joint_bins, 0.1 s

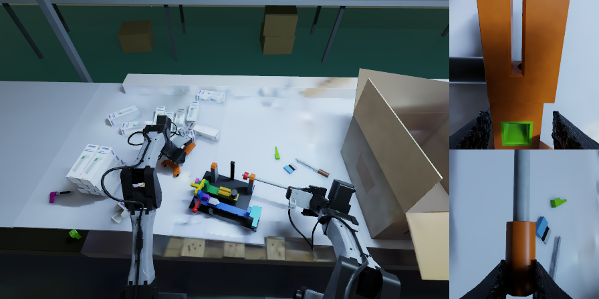R joints -19 79 39 -6 -32 -92, 360 -260 117, 73 30 -61, 68 -20 71, 20. L joints 3 150 138 -64 13 39, 558 229 33, 24 -21 -95, -61 -79 2, 48. Camera -53 -8 872, 62 3 -78, 4 -100 -1

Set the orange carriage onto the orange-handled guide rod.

128 128 128 128 128 128 0 128 128 127 129 128 128 117
